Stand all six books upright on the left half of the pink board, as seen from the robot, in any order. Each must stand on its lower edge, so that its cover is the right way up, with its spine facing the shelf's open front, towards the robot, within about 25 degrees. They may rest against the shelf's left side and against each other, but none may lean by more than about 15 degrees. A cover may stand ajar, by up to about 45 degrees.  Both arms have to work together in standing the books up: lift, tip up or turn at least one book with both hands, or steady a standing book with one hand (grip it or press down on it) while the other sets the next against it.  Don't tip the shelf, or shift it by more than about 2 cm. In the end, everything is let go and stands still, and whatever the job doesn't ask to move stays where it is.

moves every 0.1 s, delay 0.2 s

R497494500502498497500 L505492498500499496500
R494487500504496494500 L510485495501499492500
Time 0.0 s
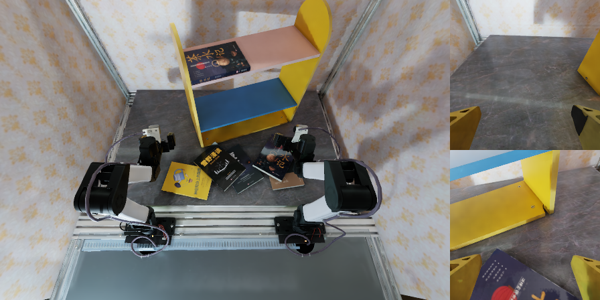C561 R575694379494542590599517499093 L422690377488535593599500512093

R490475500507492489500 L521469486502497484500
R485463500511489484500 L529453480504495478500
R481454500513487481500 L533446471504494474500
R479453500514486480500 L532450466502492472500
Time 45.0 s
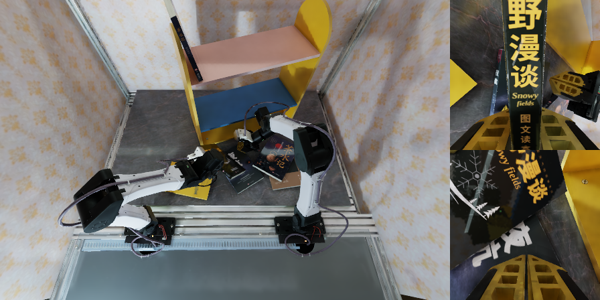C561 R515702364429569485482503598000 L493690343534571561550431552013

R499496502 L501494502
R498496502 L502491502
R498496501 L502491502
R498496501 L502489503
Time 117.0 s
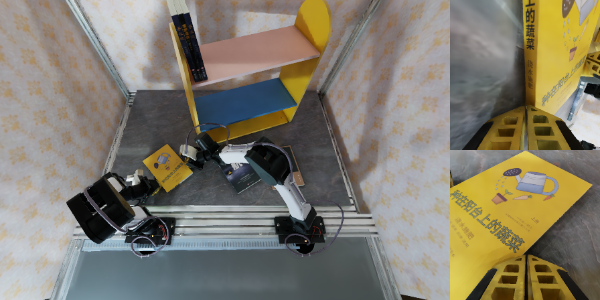C561 R451711351421561503503500600000 L426712322556569545552428546000

R502520438486487491500 L504490510506501497500
R502520438486487491500 L504490510506501497500
R502520438486487491500 L504490510506501497500
R502519438486487491500 L504490510506501497500
R502519438486487491500 L504491510506501497500
R502516435487487492500 L504485510509501493500
R501512433487486494500 L504480509512500488500
R501512432487486494500 L503476508514499484514
R500512432487486494500 L504471507516499481507
R498512434488486494500 L504470508516500482516
R497512434488486495500 L504473506514500484510
R497512436488486495500 L504471507514500484521
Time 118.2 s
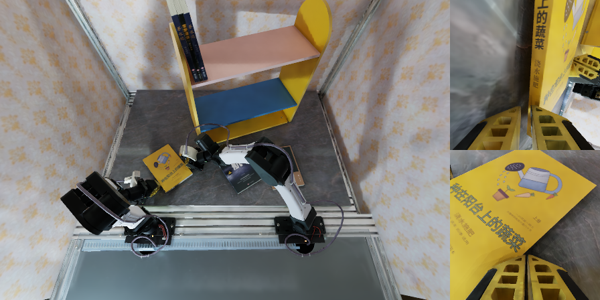C561 R452711349421562502503500600000 L425710321561561550544421543010

R497512436488486495500 L506471508513499484514
R497513436488486495500 L507470509511499485521
R497513436488486495500 L509470509510499486514
R497512435488485495500 L510469511509499486518
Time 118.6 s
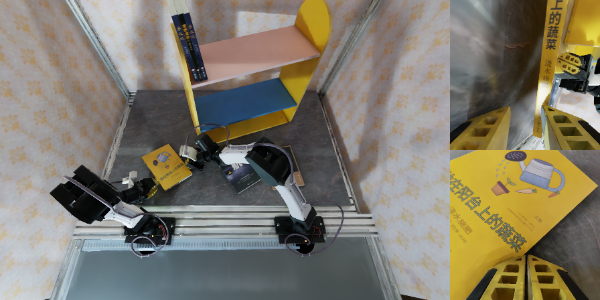C561 R452711349422562503504501600000 L424707321566551555536414536033

R497513435488485495500 L511470511507499486512
R499514440488487495500 L512472512505500488511
R501516445489489494500 L513473512504501491506
R504518450490490493500 L514474513503501494506
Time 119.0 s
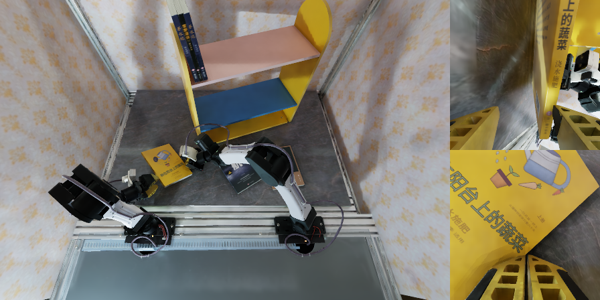C561 R452711349422562503504501600000 L426701323569541559529409529056

R507520455491492492500 L514476513502501495500
R509521459491494491500 L515479513499500496500
R512522466492496490500 L514483513497499497500
R515522477494499490500 L513485514496497497500
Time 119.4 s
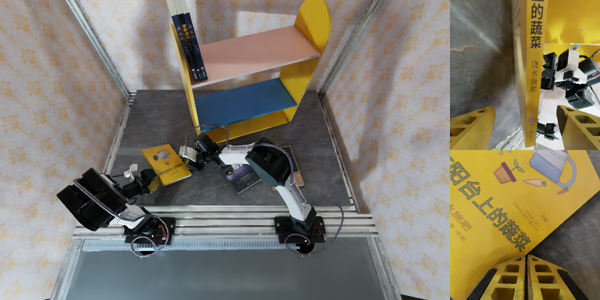C561 R451711347422562501502502600000 L430695327572536559527407524063

R517521482495500490500 L512487515495496496500
R517520483495501490500 L512483518497496494491
R517520484496501490500 L512478520500497494491
R517520485496501490500 L510473521503499495491
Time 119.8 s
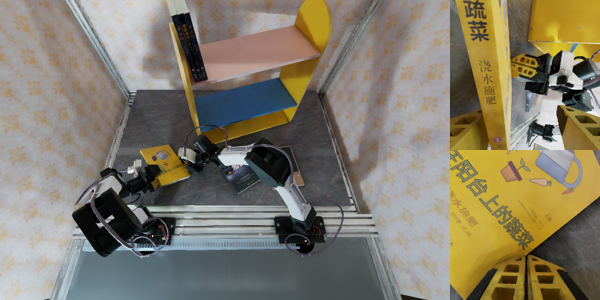C561 R451711346422562500501502600000 L435691329572539558529408526061

R517520487496502490500 L509470520506500495495
R518520488496502490500 L507474520506500497494
R520521490497503489500 L506476521507501500500
R519521490497503489500 L502489517500500506494
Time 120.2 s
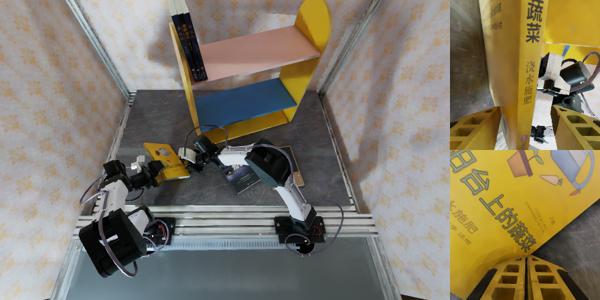C561 R451711346422562500501502600000 L439686333573536558524407528050

R519521490496503489500 L498501514494498512500
R519521489496503490500 L491507509490497517500
R519520489496503490500 L487509504487497520500
R519521489496503489500 L485513500484497522500
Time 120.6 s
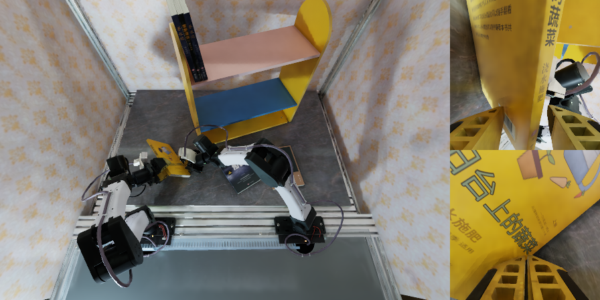C561 R451711346422562500501502600000 L441685335573540555527408530043

R519521489496503489500 L488517497482499524500
R518520490496502490500 L488518497485500523500
R517520490496502490500 L486518497488500521500
R515520490496502491500 L487511499493500515492
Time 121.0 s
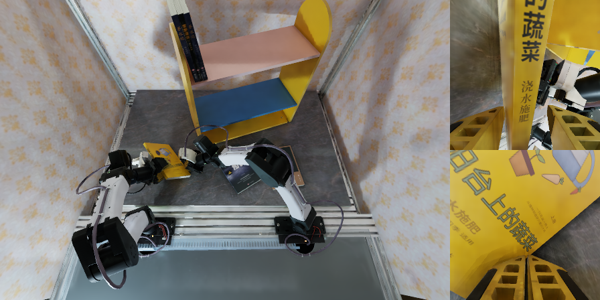C561 R451711346422563500502502600000 L440689334564560548541420544043

R514520491496502491500 L490503503498500511492
R514520491496502491500 L492497507501501508461
R514519491496502491500 L494494508503501507465
R514520491496502491500 L495493509503501506486
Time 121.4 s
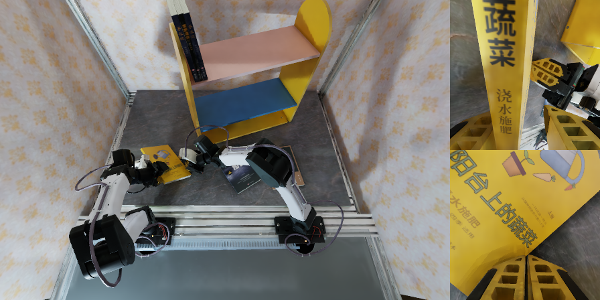C561 R452711346422563500502502600000 L438694331558570541549430552025

R513520490496501491500 L493495509501498505489
R513519490496501491500 L493495508500497504489
R513520490496501491500 L494497506500497503490
R515507499498502493500 L497496504
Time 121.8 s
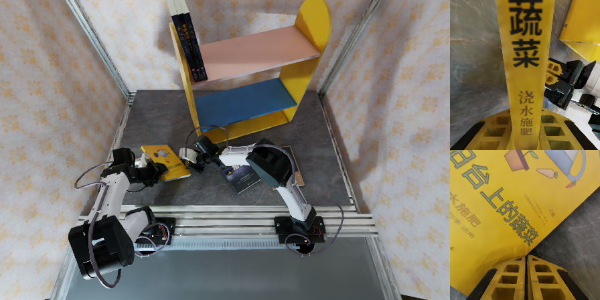C561 R452711346423563501503502600000 L437693332557571541553430548012

R517497506499503494500 L500493504
R518489512500504495500 L501491504
R515486512501503497500 L503491503
R515483516502503499500 L504490503503502499490
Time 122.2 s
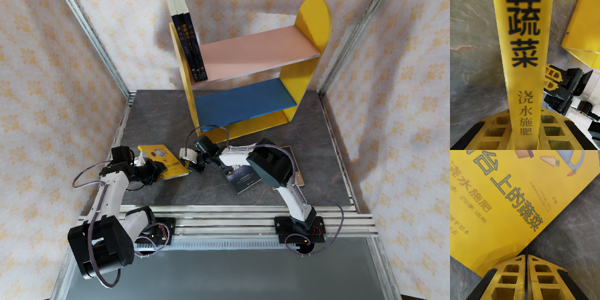C561 R453711346424565500503503600000 L436692333553574542553433552012

R513479517503502500500 L504490503503503499490
R512477516504501501500 L504489503504503499490
R509474514505500502500 L504488503504504499490
R505473513505499504500 L504489503505504499490
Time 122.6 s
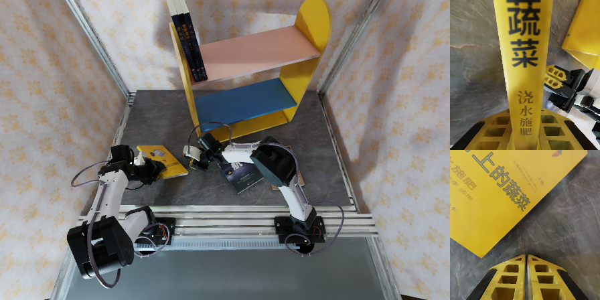C561 R459711349428569501507505600000 L435691333552575541552434554012

R502471512505499505500 L504489503505504499490
R500469512506499506500 L504490503505504499490
R499467511506499506500 L504490503505504499490
R498465512506498507500 L504489504506504499490
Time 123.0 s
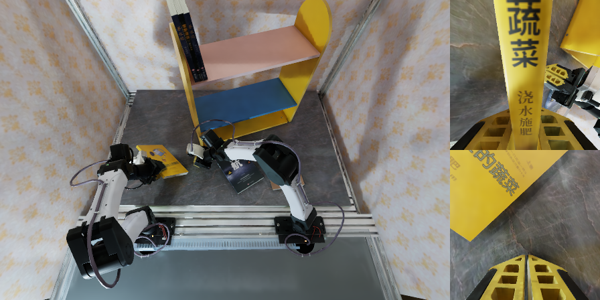C561 R462711351430571501508506600000 L435690333552575541552434555012

R496466510506498507500 L504490504506504499490
R494467510506498508500 L504491504506504499490
R492467508506498508500 L504491504506504499490
R490467508506498508500 L504491504506504499490
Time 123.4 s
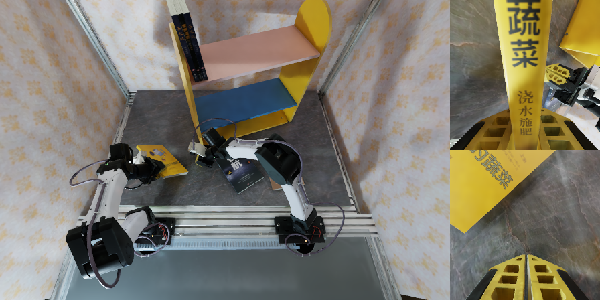C561 R465711352431572501509506599000 L435690333552575540552434555012

R490466508506498509500 L504492504506504499490
R490466508507498509500 L504493503505504499490
R490469508506498508500 L504494502504503499490
R491477506505498507500 L504495502504502499490
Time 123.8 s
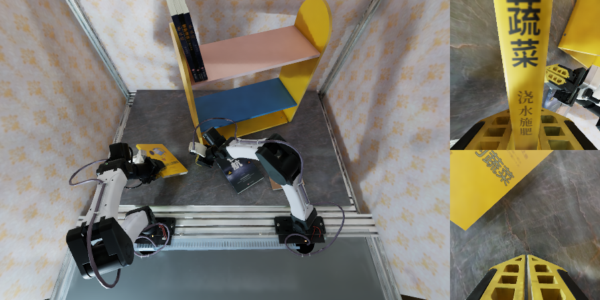C561 R465710352431572502508506599000 L435689333552575541553434553012

R492487505503498505500 L503496501503501499490
R494495504502499503500 L502498501
R496497503
R497499502
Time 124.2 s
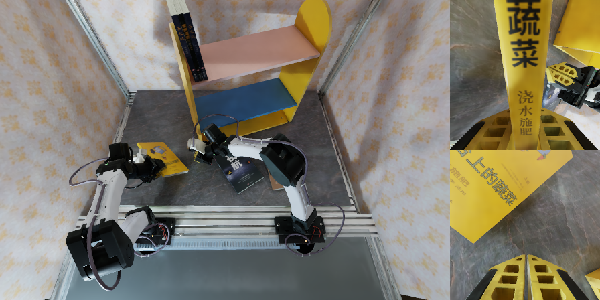C561 R463703353427568503506502600000 L436687333554573542553432550012

R499501501
R500503501
R500503500
R500503500
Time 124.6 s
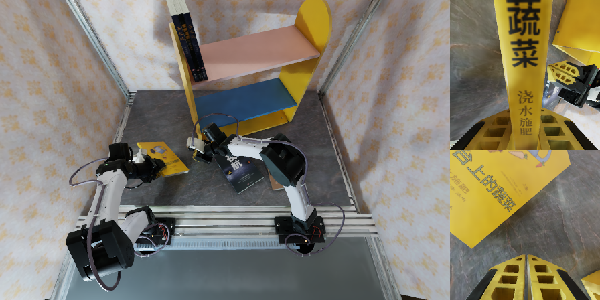C561 R462702354426567504506501600000 L437687334554572542553431550012

R500503500
R500503500
R500504500
R501504499 L500502499
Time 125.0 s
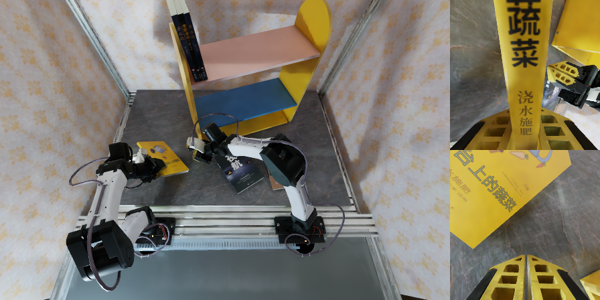C561 R462702354425567504506501600000 L437687334554572543553431549012

R501504499 L500502499
R501504499 L500502499
R501504499 L500502498
R501504499 L500502498
R501504499 L500502499
R501504499 L500502499
R508498499500498499500 L500498499503499502490
R514492499501496500500 L500494499506499504490
R528489498501494500500 L501486498512498507490
R541487496500493499500 L501481499516497510490
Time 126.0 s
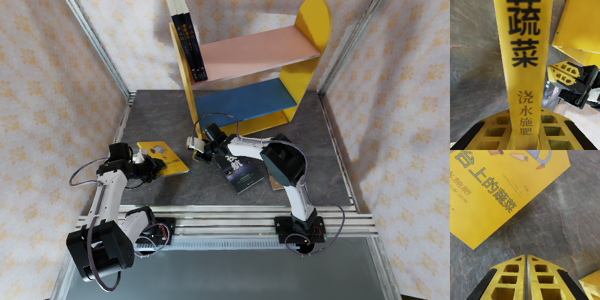C561 R462702354425566504506500600000 L437687334554572544553431549012

R543486492500492499500 L500483499515496510490
R544485490500492500500 L500483499515494511490
R544487487500491500500 L500482500515493511490
R542493485499491499500 L499483501515492511490
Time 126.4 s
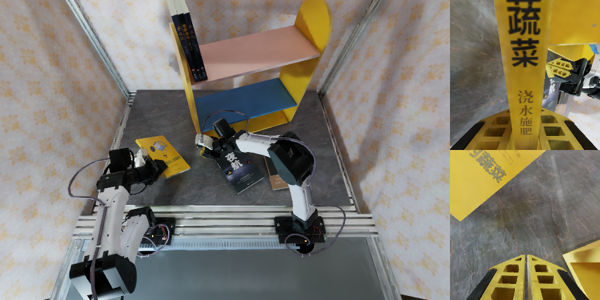C561 R472700358425566503502498600000 L440681331551567554558427537012

R544495486498491499500 L498480503515491511490
R546495486498491499500 L497480504515490511490
R542496484497492499500 L496481506514490510490
R544496484497491499500 L494480508514488509490
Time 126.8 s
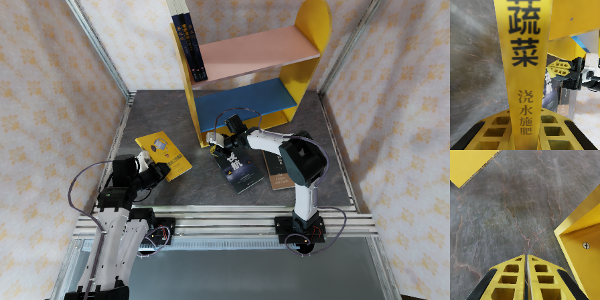C561 R485698359425566500497497600000 L444676328547562563563427525012

R545496482497491499500 L492479510514487508490
R542497481497491499500 L491478512514487508490
R544498481496491499500 L490474513515486507490
R544499481496490499500 L491471514516486506490
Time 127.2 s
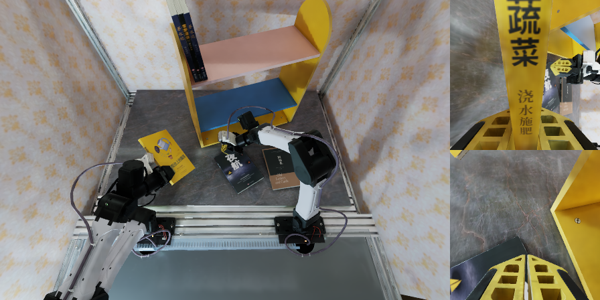C561 R498698360425566498493495600000 L449673324544560566569430518012

R540499480495491500500 L491468514517486505490
R542498481495490500500 L492463515519486503490
R542498481495489500500 L492459516520485503490
R537497482494490500500 L492457516520485501490
